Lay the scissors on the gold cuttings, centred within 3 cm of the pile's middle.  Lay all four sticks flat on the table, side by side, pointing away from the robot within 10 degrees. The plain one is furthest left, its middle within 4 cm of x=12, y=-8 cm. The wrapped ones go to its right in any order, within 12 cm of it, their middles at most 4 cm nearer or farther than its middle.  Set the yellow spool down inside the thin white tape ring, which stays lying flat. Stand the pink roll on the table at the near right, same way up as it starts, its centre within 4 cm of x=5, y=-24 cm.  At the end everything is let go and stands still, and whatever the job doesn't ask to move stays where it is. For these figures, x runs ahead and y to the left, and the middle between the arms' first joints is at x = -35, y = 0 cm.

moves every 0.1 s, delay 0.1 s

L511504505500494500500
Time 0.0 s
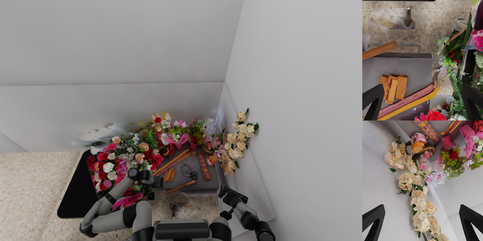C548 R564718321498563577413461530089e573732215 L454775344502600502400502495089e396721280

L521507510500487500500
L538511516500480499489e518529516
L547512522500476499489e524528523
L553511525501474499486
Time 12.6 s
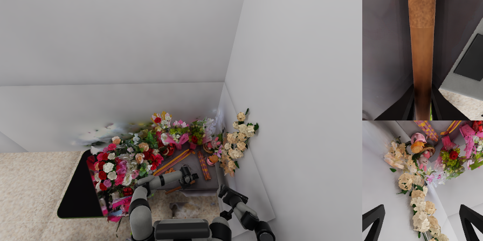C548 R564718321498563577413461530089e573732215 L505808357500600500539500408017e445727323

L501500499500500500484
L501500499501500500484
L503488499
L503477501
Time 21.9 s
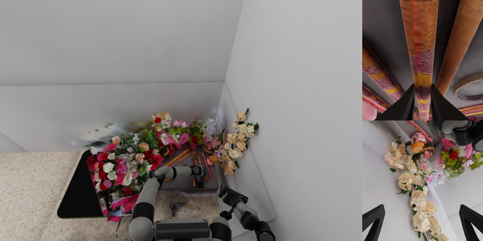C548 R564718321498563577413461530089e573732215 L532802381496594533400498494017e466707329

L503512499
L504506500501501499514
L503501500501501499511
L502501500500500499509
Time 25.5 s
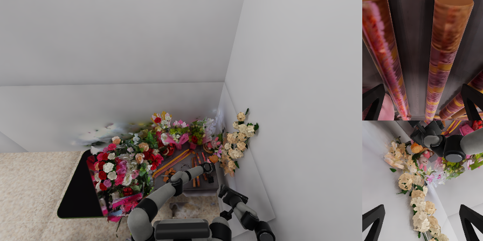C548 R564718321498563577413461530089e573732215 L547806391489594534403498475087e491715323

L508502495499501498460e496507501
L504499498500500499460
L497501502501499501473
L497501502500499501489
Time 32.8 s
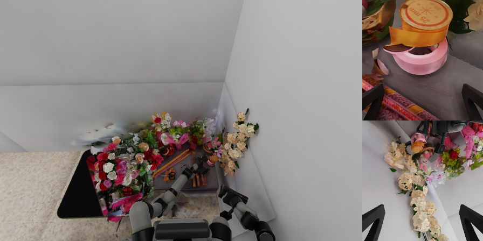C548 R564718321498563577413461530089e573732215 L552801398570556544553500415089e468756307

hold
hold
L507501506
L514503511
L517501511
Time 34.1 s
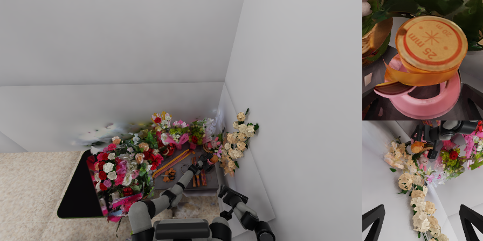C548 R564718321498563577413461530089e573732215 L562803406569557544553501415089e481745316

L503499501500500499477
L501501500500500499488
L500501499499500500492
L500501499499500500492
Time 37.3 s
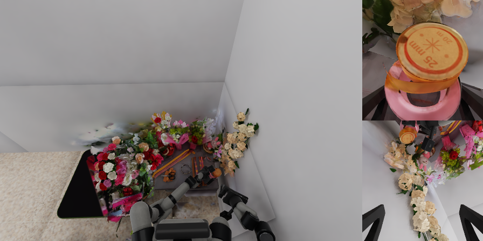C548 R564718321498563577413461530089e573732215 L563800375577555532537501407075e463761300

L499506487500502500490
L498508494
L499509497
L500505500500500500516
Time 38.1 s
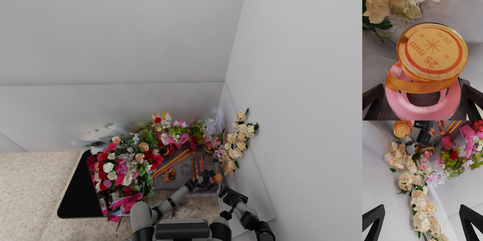C548 R564718321498563577413461530089e573732215 L563802369578556529534500406089e461763297

L499502501
hold
hold
hold
hold
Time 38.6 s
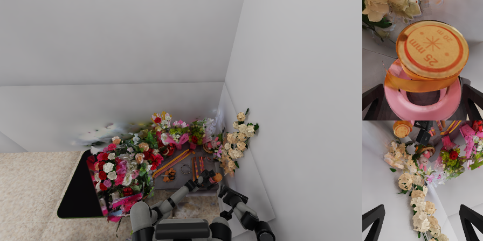C548 R564718321498563577413461530089e573732215 L563803369578556528534500406089e461763297

hold
L500492500
L499483500
L503475500
L506473501
L513480499
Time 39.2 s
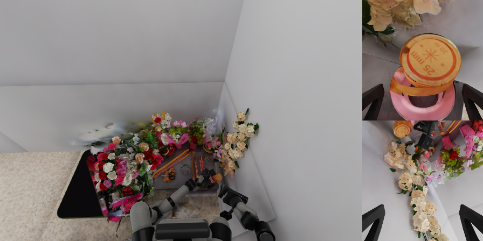C548 R564718321498563577413461530089e573732215 L563798368577557529534501406089e461762298

L519485500
L519490502500500499491
L514498504499499500491
L507499505500499500465
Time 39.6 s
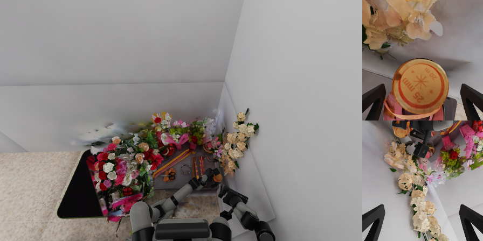C548 R564718321498563577413461530089e573732215 L569794368578556528534500406083e465761300

L503497504501499499470
L500498503500499500484
L499498502500500500491
L500498502500500500491
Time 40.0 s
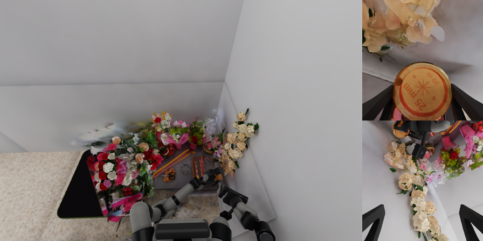C548 R564718321498563577413461530089e573732215 L571794369578556528534500406060e467761300

L500498502500500500491
L494489500
L488481497
L492483498
L497498498
L498505497
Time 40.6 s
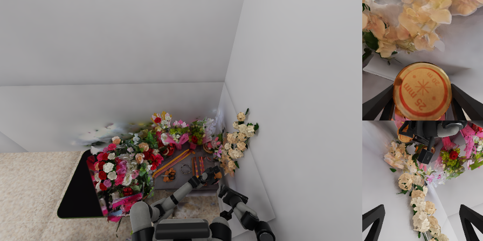C548 R564718321498563577413461530089e573732215 L568787369578555530535502406060e465760301

L499504497
L499503497
L500503497
L500502498
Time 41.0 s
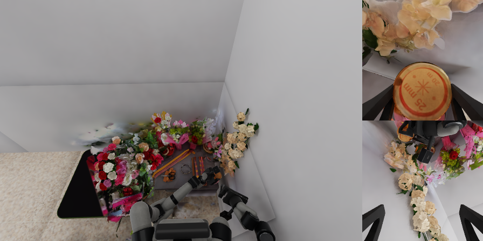C548 R564718321498563577413461530089e573732215 L568787369578555530535501406060e464760300

hold
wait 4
L488501505500499500490
L477501510500498500490
L465502517501496500490
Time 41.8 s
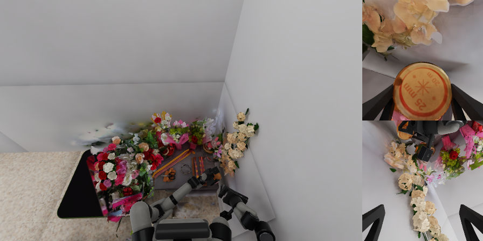C548 R564718321498563577413461530089e573732215 L566789368578556528534500406060e462761300

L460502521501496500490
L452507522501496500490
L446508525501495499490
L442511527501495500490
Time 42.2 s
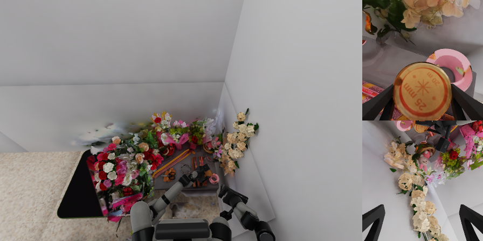C548 R564718321498563577413461530089e573732215 L548791376576556533540500408060e452761298

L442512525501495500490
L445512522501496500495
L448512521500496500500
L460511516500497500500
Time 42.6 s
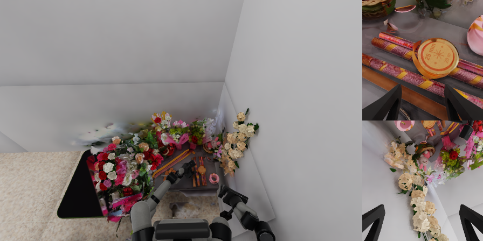C548 R564718321498563577413461530089e573732215 L527795385573556538545501411048e441761295

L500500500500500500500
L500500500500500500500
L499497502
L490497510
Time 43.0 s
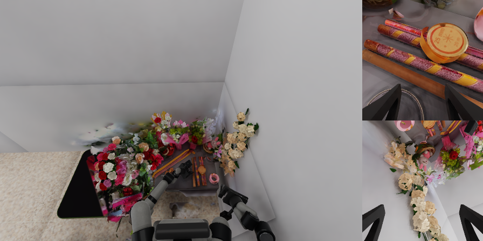C548 R564718321498563577413461530089e573732215 L521798386573557537545499411049e438760294

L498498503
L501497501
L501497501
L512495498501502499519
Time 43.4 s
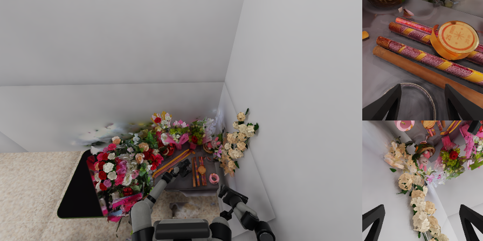C548 R564718321498563577413461530089e573732215 L517798388572557539548500412049e438760294

L522494494501504499519
L529494492501505500526
L530493493502505500517
L527496495502504500515
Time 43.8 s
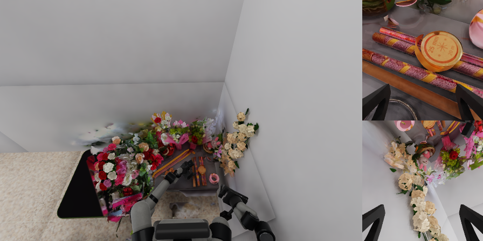C548 R564718321498563577413461530089e573732215 L526797385575556535542500409078e440760296

L524499496501503500508
L513499499501502500505
L505496502
L499497504
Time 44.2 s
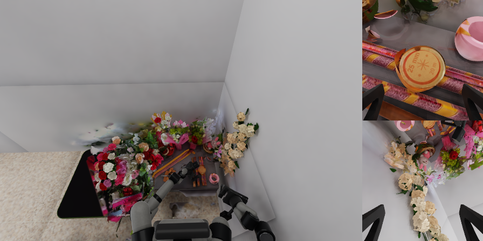C548 R564718321498563577413461530089e573732215 L534797383577556532538500407089e444760297

L499498503
L499499503
L499499503
L500499502
hold
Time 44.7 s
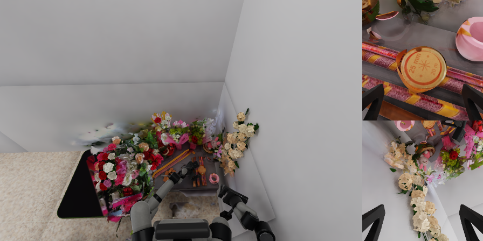C548 R564718321498563577413461530089e573732215 L534797383576556532538501407089e444760298

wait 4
L507501503
L515503506
L518501507500500500493
L518500505500500499493
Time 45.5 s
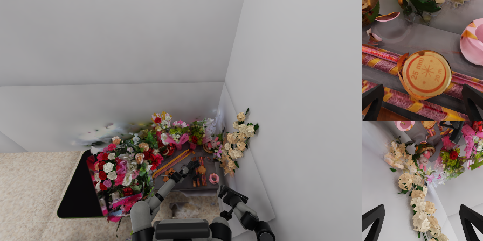C548 R564718321498563577413461530089e573732215 L537798385576556532538501408088e447760299

L515500504500500499492
L512502504
L507500502501500500472
L503499500501500500474
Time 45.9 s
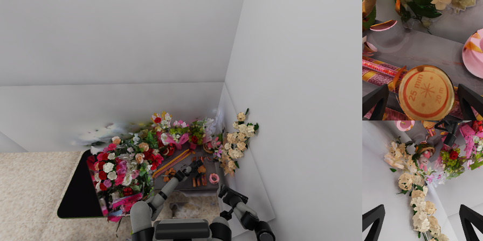C548 R564718321498563577413461530089e573732215 L542799387577556532538500408078e452759302

L501499499500500500487
L500500500500500500493
L500500500500500500493
L500499500500500500493
L500495500
L500490499
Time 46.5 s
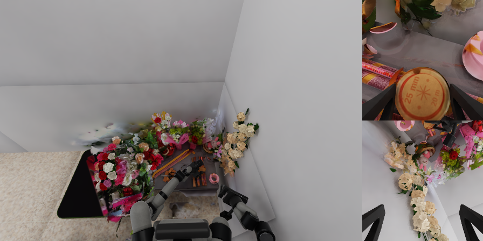C548 R564718321498563577413461530089e573732215 L542798387577556532538501408060e452759302

L498487498
L496487498
L495496498
L497501498
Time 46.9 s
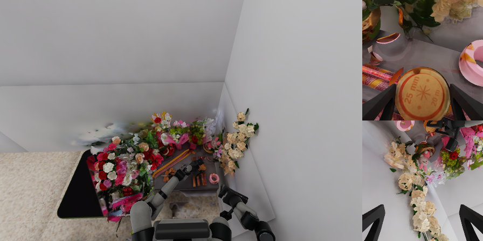C548 R564718321498563577413461530089e573732215 L543793387577555533538502408060e452759302

L499502498
L499501498
L499501498
L499501498
hold
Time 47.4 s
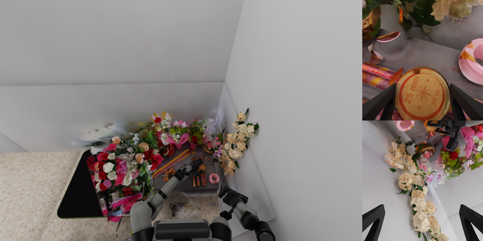C548 R564718321498563577413461530089e573732215 L542793387577555533538502408060e451759302

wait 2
L485501502500498500490
L471502505500496500490
L455507509500494501490
L447513508499494501490
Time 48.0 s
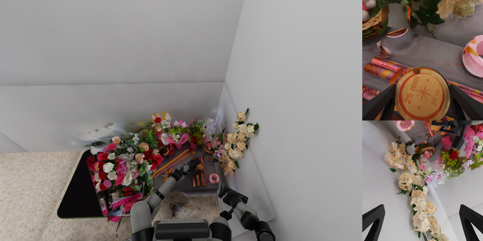C548 R564718321498563577413461530089e573732215 L535792388576555535541502409060e447759300

L450515507499495501490
L457515505499495500490
L470513503499496499490
L477513501
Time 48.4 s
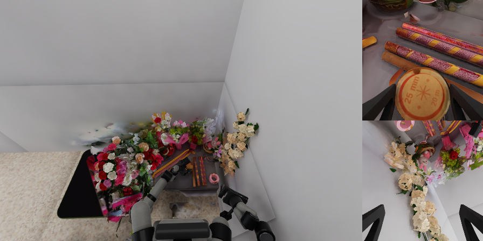C548 R564718321498563577413461530089e573732215 L515797391572556541548502413060e438759295

L489508500
L495504500
L500502499
L500502499
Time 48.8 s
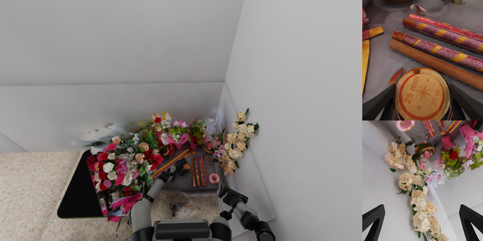C548 R564718321498563577413461530089e573732215 L511798392572556542549502413060e436760294

L500502499
L500502499
L500502499
L500502499
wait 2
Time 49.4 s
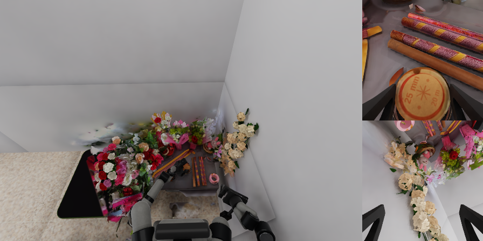C548 R564718321498563577413461530089e573732215 L511799391572556541549502413060e436760293

hold
L498500501
L497502501
L497504501
L498506500
L499508500
L499508500
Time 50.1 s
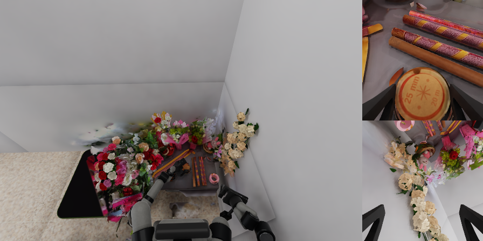C548 R564718321498563577413461530089e573732215 L510800392572555541549501413060e436760293

L500507500
L500506500
L500503501501499501517
L500501500501499501517
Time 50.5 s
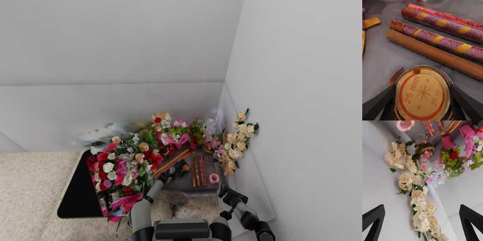C548 R564718321498563577413461530089e573732215 L510803391572556541549501413061e436760293

L500501500500500501513
hold
hold
hold
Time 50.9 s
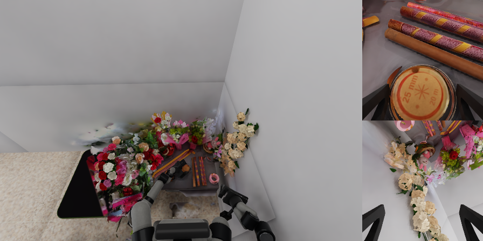C548 R564718321498563577413461530089e573732215 L510804391572556541549501413075e436760293

hold
hold
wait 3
L498490499
L495480497
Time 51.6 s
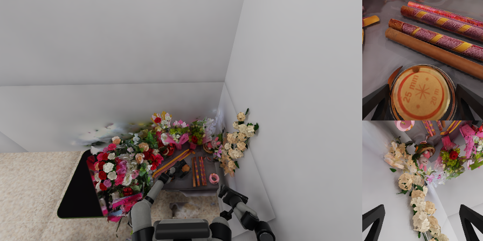C548 R564718321498563577413461530089e573732215 L510804391572556541549501413075e436761293

L494471492
L489473488
L486472477500499500506
L485471466500499500506
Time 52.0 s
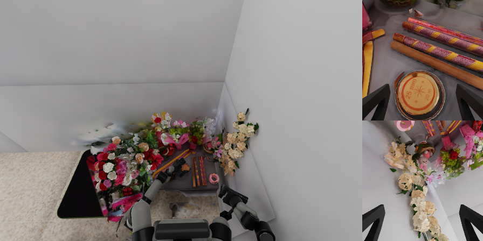C548 R564718321498563577413461530089e573732215 L509793389572556541549502413075e432759291

L486475459499500500506
L485478460
L488482469
L492488476
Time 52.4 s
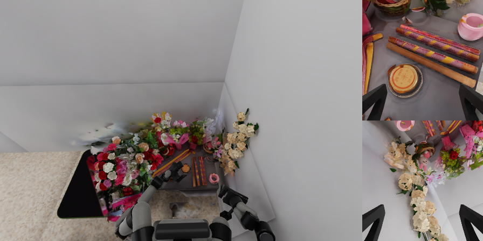C548 R564718321498563577413461530089e573732215 L504778373572555542549503413083e422758281

L495496487
L498501494e493495499
L499502498e495495501
L499502499
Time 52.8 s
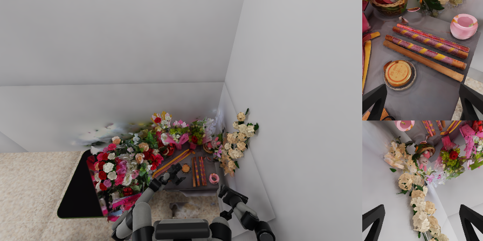C548 R564718321498563577413461530089e573732215 L502776369572555542550502413083e420757278

hold
hold
hold
hold
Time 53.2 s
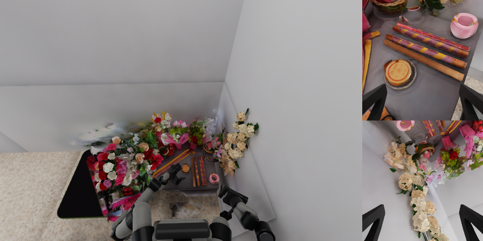C548 R564718321498563577413461530089e573732215 L502776369572555542550502413083e419756278

hold
hold
hold
hold
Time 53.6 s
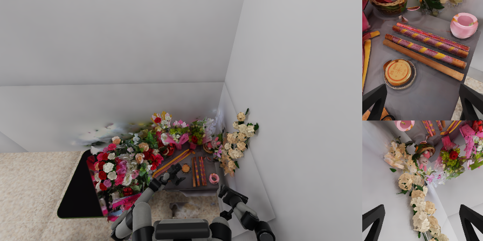C548 R564718321498563577413461530089e573732215 L502776369572555542550502413083e419756278

hold
hold
hold
hold
